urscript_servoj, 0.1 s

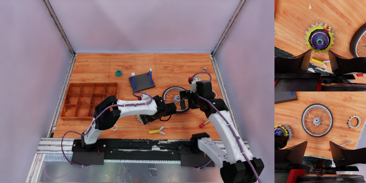R joints 11 49 46 -48 0 0, 216 -264 150, 61 12 -78, 19 -98 0, 87. L joints -72 120 95 -72 -29 -106, 163 -40 56, 41 26 -87, 53 -85 0, 68. Camera -181 8 936, 51 3 -86, 2 -100 -2
servoj([0.1900, 0.8467, 0.7983, -0.8350, 0.0049, -0.0061]) # right
rq_move(3) # right
servoj([-1.2589, 2.1017, 1.6567, -1.2551, -0.4991, -1.8465]) # left
rq_move(60) # left

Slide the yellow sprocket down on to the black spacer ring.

rq_move(0) # right
servoj([-1.2602, 2.1065, 1.6626, -1.2566, -0.4943, -1.8491]) # left
rq_move(179) # left
